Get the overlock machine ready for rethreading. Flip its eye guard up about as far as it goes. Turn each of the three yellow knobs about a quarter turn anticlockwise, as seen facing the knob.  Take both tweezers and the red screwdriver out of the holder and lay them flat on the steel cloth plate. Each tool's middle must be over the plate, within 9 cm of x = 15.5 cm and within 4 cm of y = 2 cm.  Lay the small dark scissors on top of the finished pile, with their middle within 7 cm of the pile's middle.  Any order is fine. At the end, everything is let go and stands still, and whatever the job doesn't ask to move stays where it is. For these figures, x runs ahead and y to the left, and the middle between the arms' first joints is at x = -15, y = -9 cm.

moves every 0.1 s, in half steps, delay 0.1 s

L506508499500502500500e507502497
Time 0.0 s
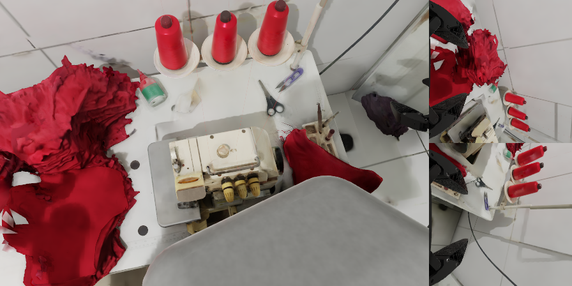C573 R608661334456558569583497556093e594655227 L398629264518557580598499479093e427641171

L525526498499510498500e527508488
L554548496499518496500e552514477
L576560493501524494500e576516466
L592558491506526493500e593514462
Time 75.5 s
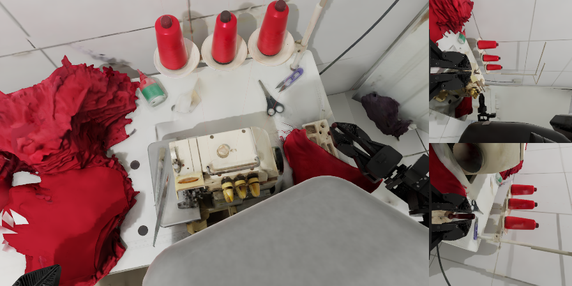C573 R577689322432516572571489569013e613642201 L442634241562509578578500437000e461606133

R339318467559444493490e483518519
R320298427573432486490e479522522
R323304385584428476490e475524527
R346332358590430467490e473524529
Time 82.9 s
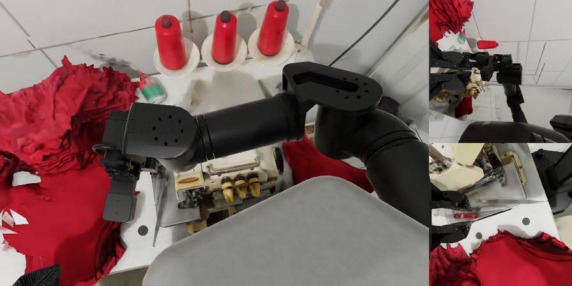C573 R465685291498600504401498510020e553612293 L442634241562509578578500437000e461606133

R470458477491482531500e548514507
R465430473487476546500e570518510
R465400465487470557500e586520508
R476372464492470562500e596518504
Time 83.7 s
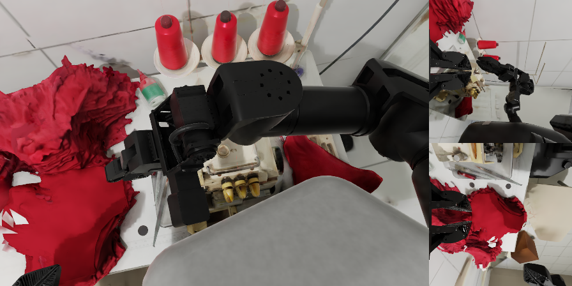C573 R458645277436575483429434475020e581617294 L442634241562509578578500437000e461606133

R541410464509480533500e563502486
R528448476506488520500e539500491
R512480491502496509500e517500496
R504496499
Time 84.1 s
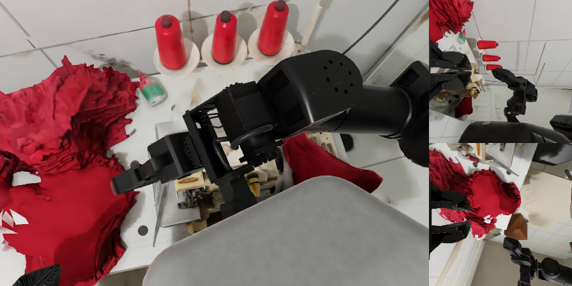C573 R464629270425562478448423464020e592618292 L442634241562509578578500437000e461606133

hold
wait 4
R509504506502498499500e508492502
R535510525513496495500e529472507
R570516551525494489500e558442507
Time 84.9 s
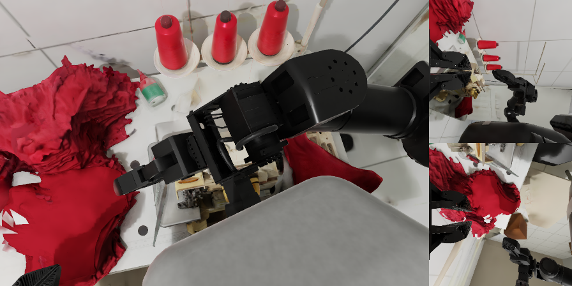C573 R466629271425562478448424461020e595615292 L442634241562509578578500437000e461606133

R604516573534492485500e583418503
R632510584537490482500e601400490
R656498589537492480500e610392470
R669486586538494478500e610394450
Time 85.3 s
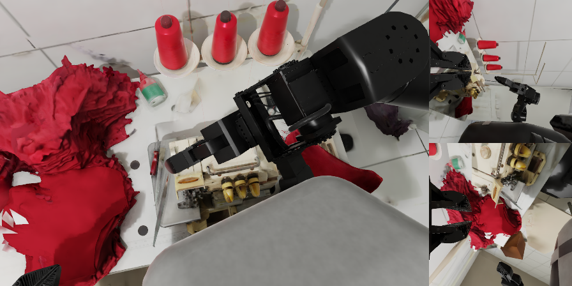C573 R489633284433574488445440442020e611601290 L442634241562509578578500437000e461606133

R672474573534496479500e604406432
R662468552527498482500e592422423
R642468535520500486500e576442421
R607472519514502491500e554462435
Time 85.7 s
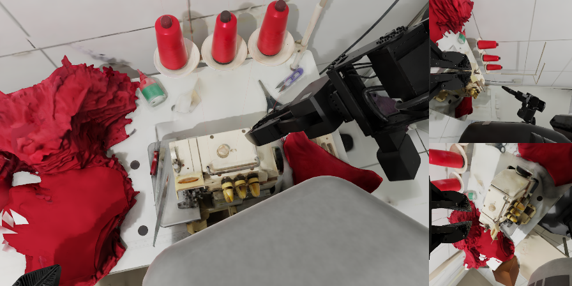C573 R522629296445583502441462429020e630584278 L442634241562509578578500437000e461606133

R564480509510502494500e530480458
R524490502e512492484
R504498499
hold
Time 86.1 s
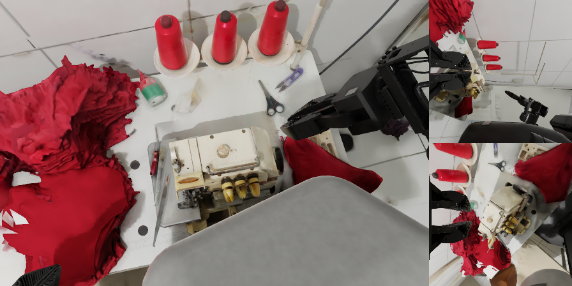C573 R533625298448585507439468427020e637579270 L442634241562509578578500437000e461606133

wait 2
R498504510498502500500e497502505
R493522537496508499500e487506520
R485548574493516496500e473514537
R482582603487522493500e457522554
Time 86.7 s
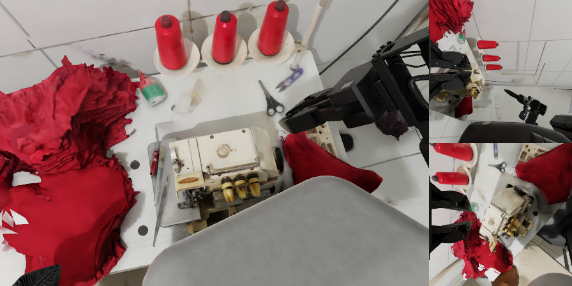C573 R533628303449585508436468430020e635580273 L442634241562509578578500437000e461606133

R487618620486526489500e444528563
R497652627486530480500e434536565
R512678618488528473500e424542564
R529690605493526470500e421544558
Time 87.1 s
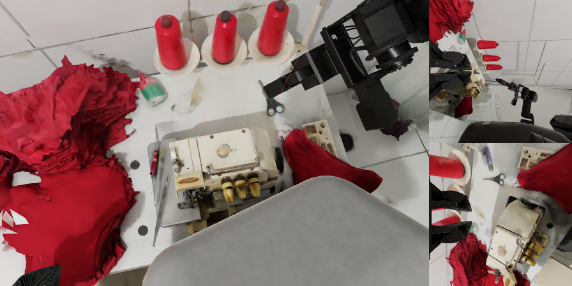C573 R531652328459591511421471446020e624586284 L442634241562509578578500437000e461606133

R545690588496522466500e421546547
R556672570500518465500e424544538
R553644553501512467500e432538529
R547606538502508474500e446530520
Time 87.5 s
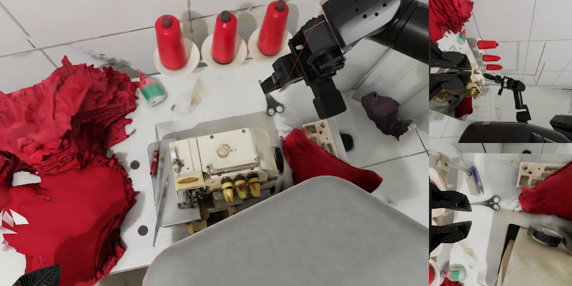C573 R540687346483597514410490458020e609594293 L442634241562509578578500437000e461606133

R530562523502506484500e467520511
R512526509501502494500e487508503
R501508502
hold
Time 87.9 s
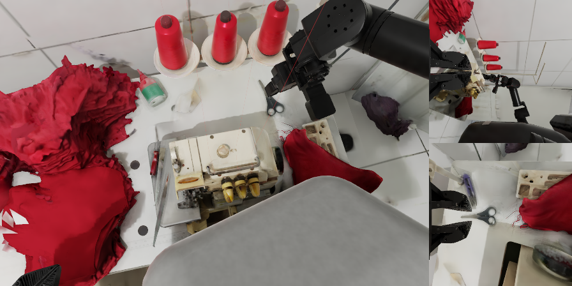C573 R545698350493598516408500461020e603597296 L442634241562509578578500437000e461606133

hold
hold
R498508501
R498516501
R500524502500500500509
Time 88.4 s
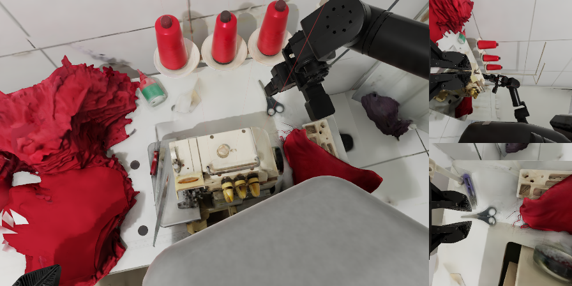C573 R545699350493598516408500460020e603598296 L442634241562509578578500437000e461606133

R501530502499500498509
R500524502499502498507
R500526502500500500509
R501530504500500500507
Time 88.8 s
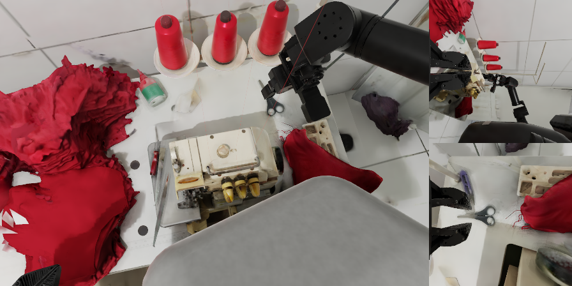C573 R545703351493598516408500460029e600599296 L442634241562509578578500437000e461606133

R502526500498500500505
R498522500500502500505
R501526502
R502528500
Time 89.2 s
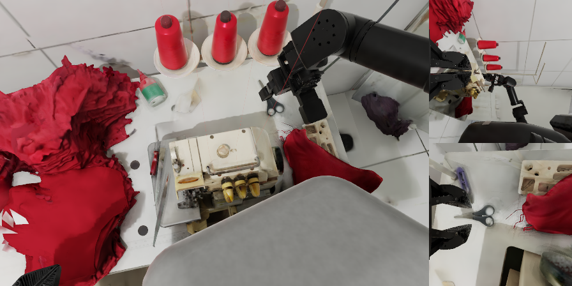C573 R544708352493598517408500461036e599601296 L442634241562509578578500437000e461606133

R500524500
R500520500
R500522500
R502518500
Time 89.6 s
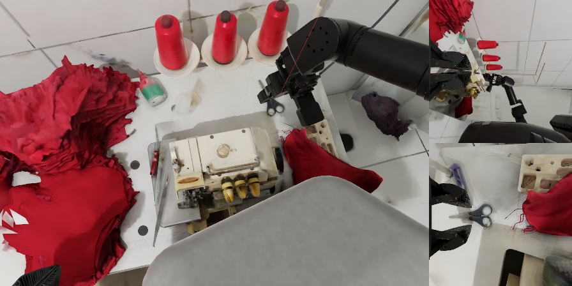C573 R544712352493598517408500461037e597603296 L442634241562509578578500437000e461606133

R502512499
R502506499498500500495
R502504499498500500495
R502502500500500500490
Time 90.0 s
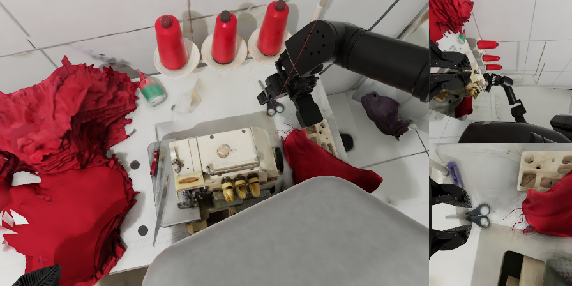C573 R544714352493598516408500461036e596604296 L442634241562509578578500437000e461606133

R501500502500500500490
R500500500500500500490
R502500500500500498490
R502500500500500498495
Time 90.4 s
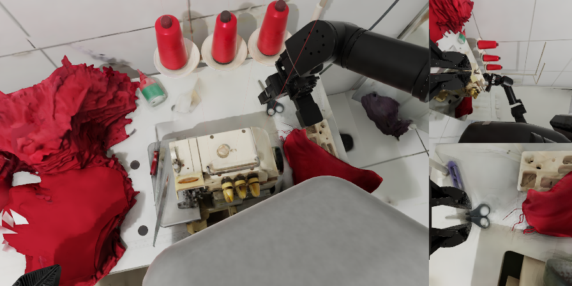C573 R545714352493598516408500461030e596604296 L442634241562509578578500437000e461606133

R498502500500500500495
R498492500500500500495
R498484500500500500505
R501474496
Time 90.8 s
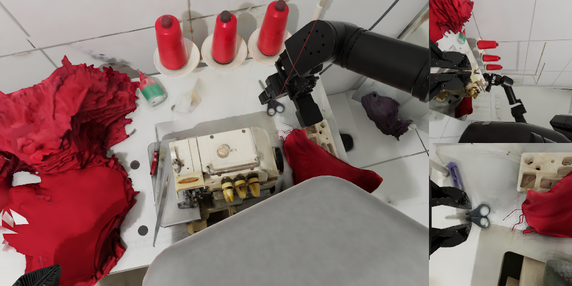C573 R545714351494599516408500461030e596604296 L442634241562509578578500437000e461606133

R505468497
R504468493
R504468493
R504468491
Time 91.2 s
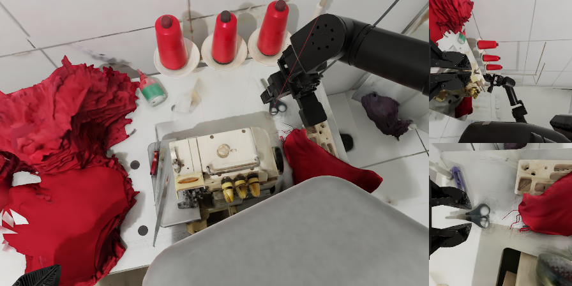C573 R545709350494599516408501461030e599602296 L442634241562509578578500437000e461606133

R506468493
R504468491
R504468491
R505468489
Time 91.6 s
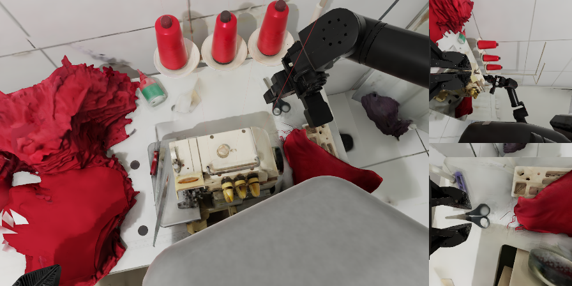C573 R547703347494599516408501461030e604600295 L442634241562509578578500437000e461606133

R504474493
R502484499
R500492502
R500494502
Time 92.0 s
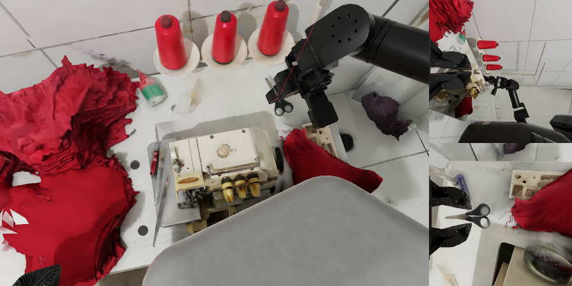C573 R547700346494599516408500461030e606598294 L442634241562509578578500437000e461606133

R500496502
R500496502
R500496502
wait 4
R505498497500496500500e506494499
R516494485503490497500e517480496
